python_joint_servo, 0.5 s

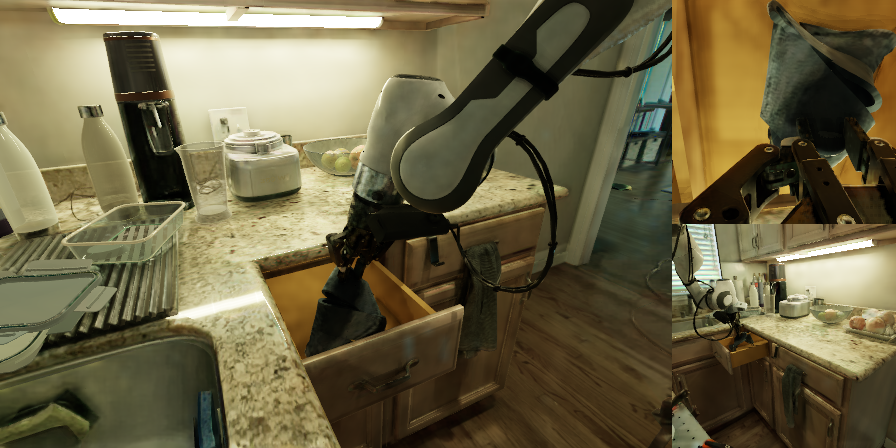R joints 49 31 -15 -113 17 161 29, 572 381 -18, 26 15 -95, 8 98 18, 29. Camera 149 697 312, 76 -51 -40, -57 -82 -4
arm.servo_j([0.856, 0.536, -0.256, -1.976, 0.292, 2.807, 0.498])
arm.gripper.move(0.029)

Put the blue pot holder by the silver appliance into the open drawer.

arm.servo_j([0.632, 0.607, -0.123, -1.986, 0.383, 2.897, 0.276])
arm.gripper.move(0.000)
